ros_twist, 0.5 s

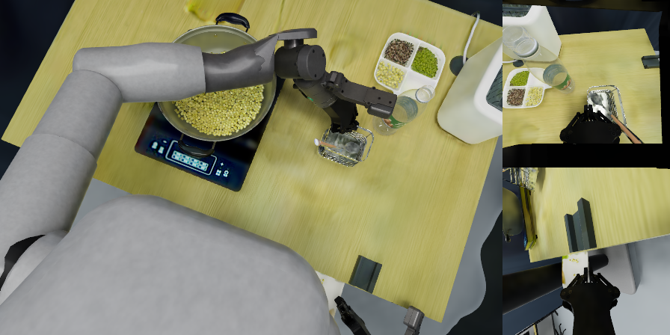R 35 -283 -23, 48 60 -64, -13 -67 -73, 3. L 421 -147 113, -1 -65 -76, -100 1 0, 2. Camera 133 -8 887, 14 6 -99, 37 -93 0

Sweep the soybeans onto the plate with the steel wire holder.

right_twist: {linear: {x: -0.082, y: 0.001, z: 0.040}, angular: {x: 0.00, y: -0.04, z: 0.00}}
right_gripper: {position: 0.000}
left_twist: {linear: {x: 0.000, y: 0.001, z: -0.028}, angular: {x: 0.00, y: 0.00, z: 0.00}}
left_gripper: {position: 0.015}
